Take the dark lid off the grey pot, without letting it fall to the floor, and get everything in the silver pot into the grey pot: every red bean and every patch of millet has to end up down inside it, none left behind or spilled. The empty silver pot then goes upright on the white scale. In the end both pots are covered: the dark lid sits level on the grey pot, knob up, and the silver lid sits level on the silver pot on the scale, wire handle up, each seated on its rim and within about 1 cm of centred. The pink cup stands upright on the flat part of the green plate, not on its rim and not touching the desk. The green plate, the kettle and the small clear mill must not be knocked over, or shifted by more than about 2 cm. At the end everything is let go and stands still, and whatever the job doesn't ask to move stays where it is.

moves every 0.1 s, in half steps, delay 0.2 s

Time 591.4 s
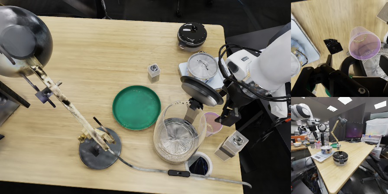C563 R558659318479598505477500403089e656528360

R495506471500506506500
R495506471502506504500
R495506471502504504500
R496506478
R498506485
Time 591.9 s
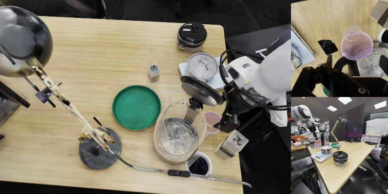C563 R557660314478597506474500404089e654528359

R498506490
R498504493
R498504493
R498504493
R498502496
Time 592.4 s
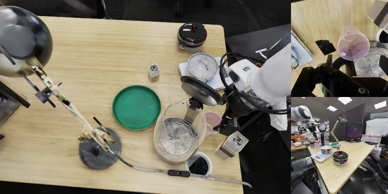C563 R557660312478597506473500404089e653529358

hold
hold
hold
hold
hold
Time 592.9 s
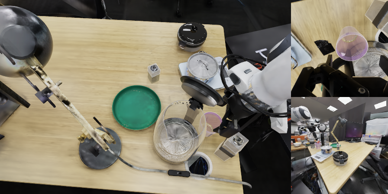C563 R556660311477597507473500404089e652529358

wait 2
R492524500
R482542502
R480544501
R483550498
R484546496
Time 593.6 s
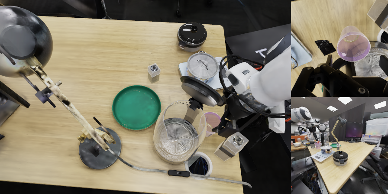C563 R556663312477597508473501404089e650529357

R487542496
R488536495
R491530495
R493524496
R496522496
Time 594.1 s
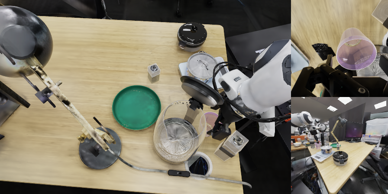C563 R554671313478597508473502404089e643532355

R497520497
R498520496
R498514496
R498510496
R497504494
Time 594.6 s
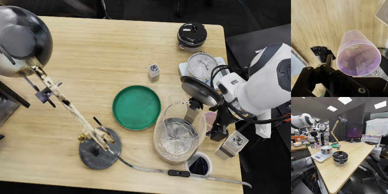C563 R554675313478597508473502404089e639533354

R497500494
R498500493
R498500493
R498500496
hold
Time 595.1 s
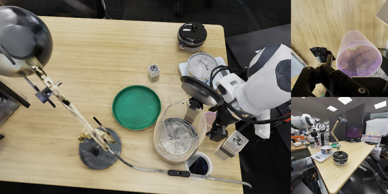C563 R554676313477597508473501404089e638533354

hold
hold
hold
R503500500500500500460
R503500500500500500460
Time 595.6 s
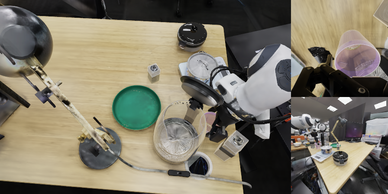C563 R554676312477597507473500404089e638533354

R503500500500500500460
R503500500500500500460
R501500501500500500460
R501500501500500500460
R501500501500500500460
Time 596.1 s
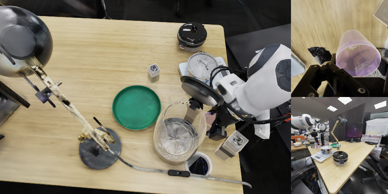C563 R554676312477597507473500404075e639533354

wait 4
R512474508
R523448516500496500490
R531406526499482499490
R535370532499468499490
R546362550499456499490
R558370564500450497490
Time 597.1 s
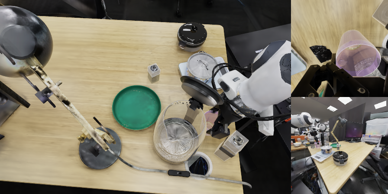C563 R555671313477597504477499403075e644532356

R567398575500446497490
R570420578497444494490
R567442575495442493490
R561454570494442492490
R549466562494442492490
